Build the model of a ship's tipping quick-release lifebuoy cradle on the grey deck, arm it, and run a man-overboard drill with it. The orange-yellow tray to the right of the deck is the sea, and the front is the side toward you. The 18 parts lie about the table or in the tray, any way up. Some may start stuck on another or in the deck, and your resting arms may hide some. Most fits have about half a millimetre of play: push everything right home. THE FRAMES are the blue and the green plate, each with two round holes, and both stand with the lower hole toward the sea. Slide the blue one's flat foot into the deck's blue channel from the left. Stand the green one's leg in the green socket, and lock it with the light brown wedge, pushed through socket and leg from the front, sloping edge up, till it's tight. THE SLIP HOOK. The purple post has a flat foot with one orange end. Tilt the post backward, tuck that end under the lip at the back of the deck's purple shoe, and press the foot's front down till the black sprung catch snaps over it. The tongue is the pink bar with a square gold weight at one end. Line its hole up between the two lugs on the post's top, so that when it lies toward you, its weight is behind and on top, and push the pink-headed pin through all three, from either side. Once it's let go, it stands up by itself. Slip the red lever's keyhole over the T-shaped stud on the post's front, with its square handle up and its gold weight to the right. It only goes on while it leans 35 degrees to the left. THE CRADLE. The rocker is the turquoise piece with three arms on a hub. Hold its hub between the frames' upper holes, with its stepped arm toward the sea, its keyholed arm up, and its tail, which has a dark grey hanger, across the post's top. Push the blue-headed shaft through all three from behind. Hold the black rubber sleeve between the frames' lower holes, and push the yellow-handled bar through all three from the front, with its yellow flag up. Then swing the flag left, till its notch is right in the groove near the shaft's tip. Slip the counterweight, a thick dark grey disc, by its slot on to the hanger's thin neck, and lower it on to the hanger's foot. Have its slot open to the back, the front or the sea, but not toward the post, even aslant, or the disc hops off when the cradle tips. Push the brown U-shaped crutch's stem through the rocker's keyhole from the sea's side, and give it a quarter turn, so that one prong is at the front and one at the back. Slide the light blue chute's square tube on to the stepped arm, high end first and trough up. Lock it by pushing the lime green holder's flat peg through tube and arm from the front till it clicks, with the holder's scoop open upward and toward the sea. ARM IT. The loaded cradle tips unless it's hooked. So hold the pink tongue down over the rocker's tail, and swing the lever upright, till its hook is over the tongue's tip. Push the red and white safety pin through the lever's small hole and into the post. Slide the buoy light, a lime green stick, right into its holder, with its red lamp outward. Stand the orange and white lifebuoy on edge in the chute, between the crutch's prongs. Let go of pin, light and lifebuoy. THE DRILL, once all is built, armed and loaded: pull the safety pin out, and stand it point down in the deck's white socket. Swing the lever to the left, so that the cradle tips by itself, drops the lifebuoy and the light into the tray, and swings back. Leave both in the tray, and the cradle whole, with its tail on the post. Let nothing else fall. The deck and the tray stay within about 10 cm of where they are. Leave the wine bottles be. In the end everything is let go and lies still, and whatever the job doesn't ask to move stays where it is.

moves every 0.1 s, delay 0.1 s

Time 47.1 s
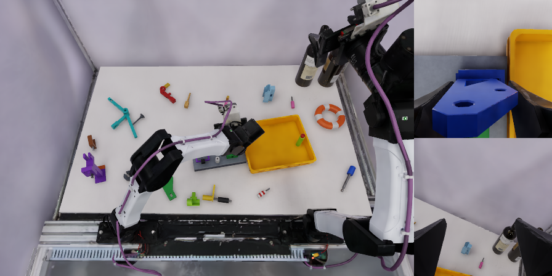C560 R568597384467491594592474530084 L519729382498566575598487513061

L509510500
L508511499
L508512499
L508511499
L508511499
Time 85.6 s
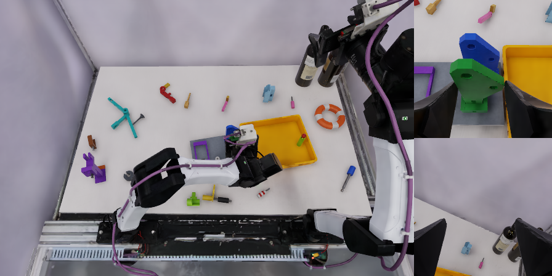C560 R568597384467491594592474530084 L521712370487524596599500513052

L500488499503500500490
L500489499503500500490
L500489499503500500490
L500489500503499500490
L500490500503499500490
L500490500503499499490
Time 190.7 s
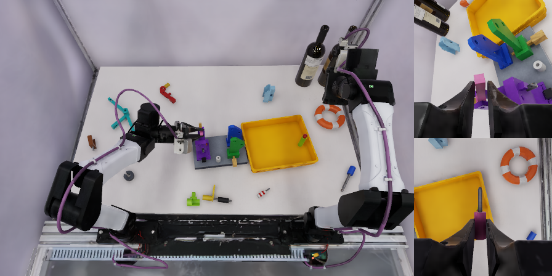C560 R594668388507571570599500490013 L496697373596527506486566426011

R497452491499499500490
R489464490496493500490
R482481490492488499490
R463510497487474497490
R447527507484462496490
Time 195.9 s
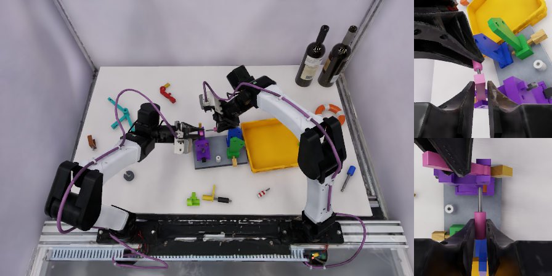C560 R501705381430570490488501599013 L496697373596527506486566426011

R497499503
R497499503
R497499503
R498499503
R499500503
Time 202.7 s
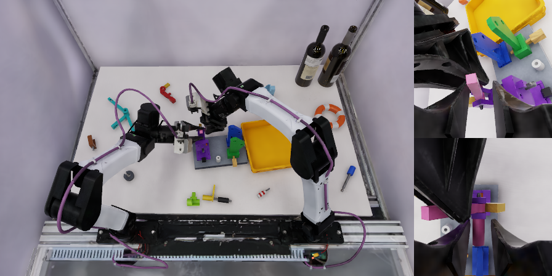C560 R491705380429570492488499599026 L495698373596528507486565425024

hold
hold
hold
hold
hold
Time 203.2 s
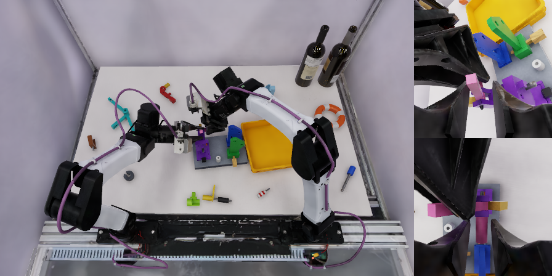C560 R492704380429570492488500599026 L495698373596528507486565425024

R504494502500500500509 L495497499
R508487504501501500509 L488496497500500501500
R511481505501501500506 L484493495
R512474506 L480490495
R515472508503502500500 L479488494501500501500
R520475509502504499500 L479490493499499502500
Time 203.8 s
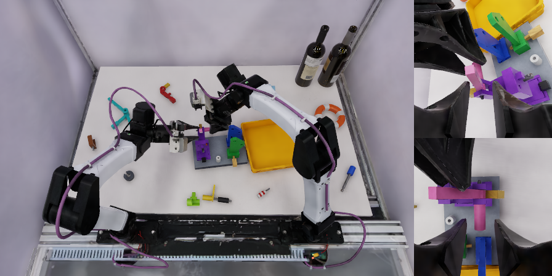C560 R496701382430571493491501600034 L490695373596529508487564424024

R529482512501509497500 L476491498494494505500
R536488517500513496500 L472491503489488507500
R544494521499518494500 L470493512483480510500
R550498522498521492500 L467498519478472513500
R554504520496524491500 L463502523472463515500
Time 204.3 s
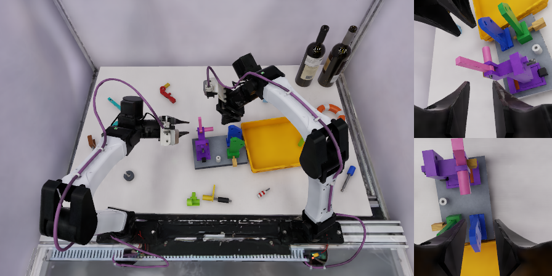C560 R510696389433574504507501600034 L482689376592535517494556417024

R556509517495526490500 L458504525469457516500
R559511514494527490500 L454503523470452516500
R561511514494529490500 L452502520471451515500
R568511513495532489500 L455505513475455512500
R576512512494536489500 L459507508479461510500
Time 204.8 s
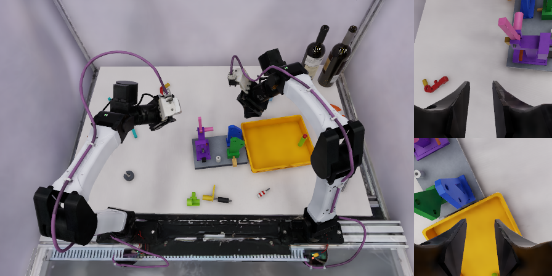C560 R534700397446582520540504592034 L468684384571556543530532410024

R583515507494540488500 L470510503485472507500
R588515506495542488500 L480510501491482505500
R588517500495543488500 L488508501495490504500
R587517497496544488500 L492506502498494503500
R584518491497544488500 L494505503499496503500
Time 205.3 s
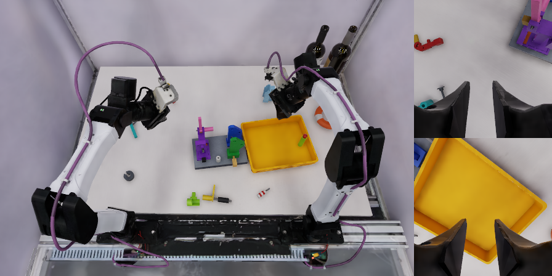C560 R570706396471590532580504560034 L461686383559565549547522414024

R583520487497544488500 L495503504500496502500
R580520481498543488500 L496503503500497502500
R577520478499543488500 L498502502
R573521472499542487500 L499501502
R570521469500542487500
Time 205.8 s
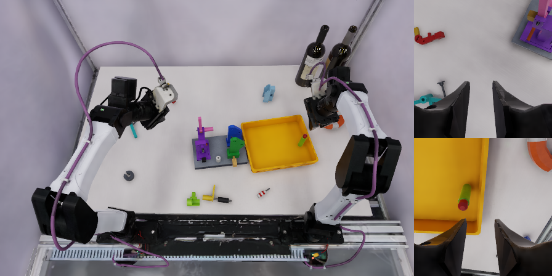C560 R602714385500595532599496512034 L460687384555566550549523416024

R569522463500543486500
R569524458500544485500
R565525454500543485500
R560525452500542485500
R547524462500533487500
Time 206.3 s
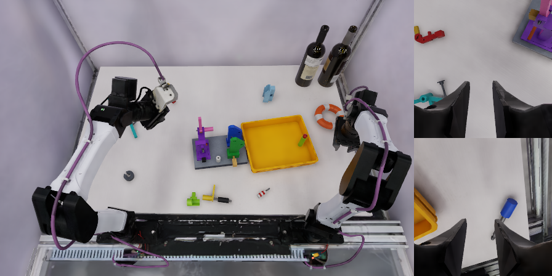C560 R626724363526594520591483463034 L460687384555567550549523416024

R537523472501526488500
R523516491502514491500
R514511503502506493500
R510505508502502494500
R508504507501501495500
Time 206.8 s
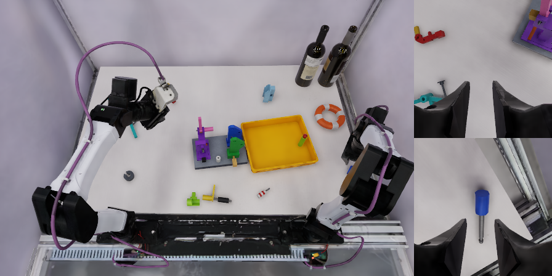C560 R634729356535592515581478446034 L460687384555566550549523416024

R506504504500501496500
R505505502499501496500
R504505501499501497500
R504505500498501497500
R504505500498502497500
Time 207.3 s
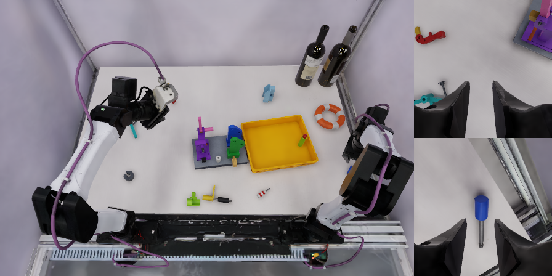C560 R635729357537591516581477446034 L460687384555566551549523416024

R503504500
R501505500
R499503500
R498502500
R498500500
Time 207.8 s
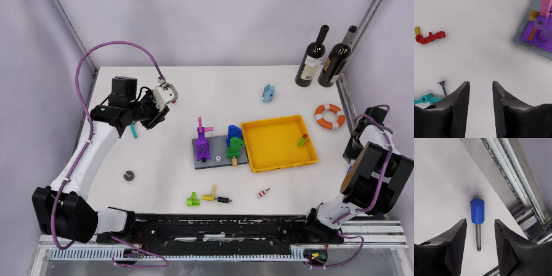C560 R636730356540591514579474444034 L460687384555566551549523416024

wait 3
R500499499501500503500
R502498498503500505500
R502494496506499512500
R501489495510498518500
R502492495512496519500
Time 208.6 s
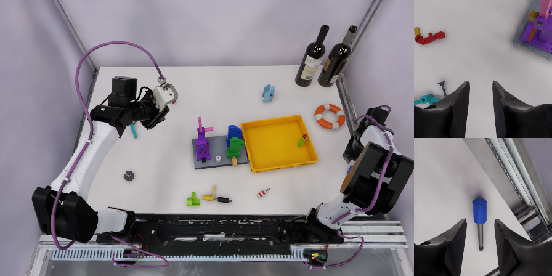C560 R636731355535592515580479443034 L460687384556566551549523416024

R500493501514495517500
R498497507512493511500
R497501509509493507500
R497500508506494503500
R499500506505496502500
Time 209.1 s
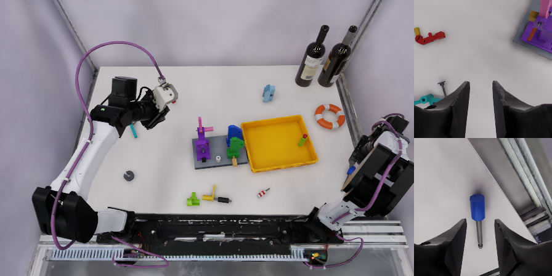C560 R636733354520595524582498443034 L460687384556566550549523416024

R500500504503497501500
R501499503503497501500
R501499503503497501500
R501499502503497501500
R501499502502498501500
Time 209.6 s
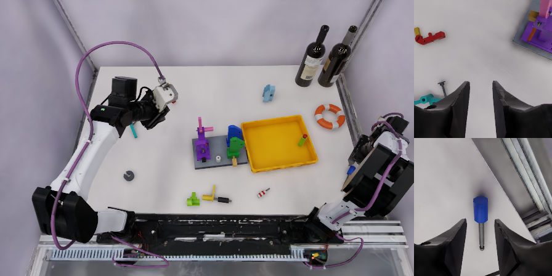C560 R636733355519595526583499444034 L460687384556566550549523416024

hold
hold
hold
hold
R501502500
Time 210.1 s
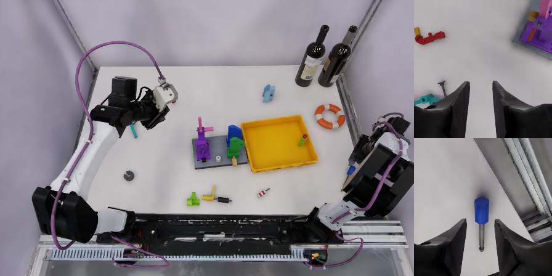C560 R636733355517594528584501445034 L460687384556566550549523416024

R501505500
R501512500
R501520500
R500525500
R501526501
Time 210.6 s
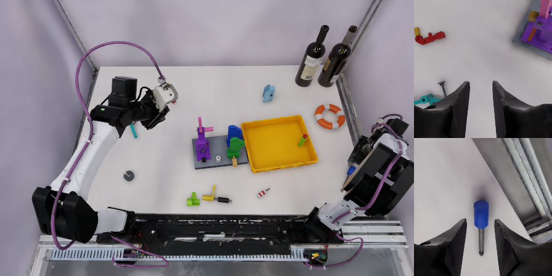C560 R636737355517595527584501445034 L460687384556566550549523416024

R502520502
R503514503
R503508503
R502504502
R501503501
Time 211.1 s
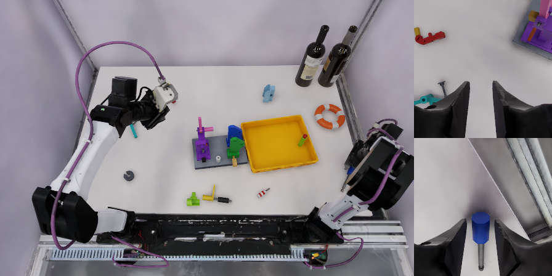C560 R636742356518594528584501445034 L460687384556566550549523416024

R500503499
R499503499
R499503498
R499503498
R499502499
R499502499
R499502499
R499502499
R499502499
R499502499
R499502499500500500465
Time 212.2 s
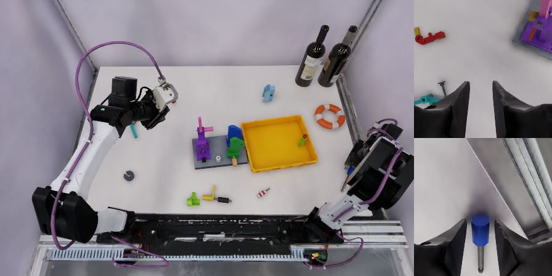C560 R637742356518594528584501445034 L460687384556566550549523416024

R499502499500500500465
R499502499500500500477
R498501499499500500481
R498501499499500500481
R498502498499500500481
R499502498
R499502498
R499501498
R498502498
R498502498
R499501499
R499501499
R499502499
R498502498
R498501499
R499502498
R498502498
R499502498
R499490502501500500490 L493506507497493500500
R500478505502499499490 L485512514494487499500
R497459514504496497490 L473523525490475498500
